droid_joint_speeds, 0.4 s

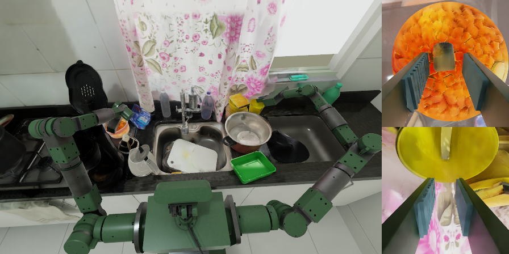R joints 31 39 -28 -62 134 57 143, 667 -489 392, 57 45 -69, -62 79 0, 22. L joints -60 85 80 -98 -133 50 -111, 588 436 295, 26 40 -88, 95 -28 15, 36. Camera -118 -23 1122, 63 -2 -78, -5 -100 -2

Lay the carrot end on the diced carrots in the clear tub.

[0.00, 0.00, 0.00, 0.00, 0.00, 0.00, 0.00, 0.75, -0.37, 0.30, -0.14, -0.12, -0.08, 0.19, -0.18, 0.58]
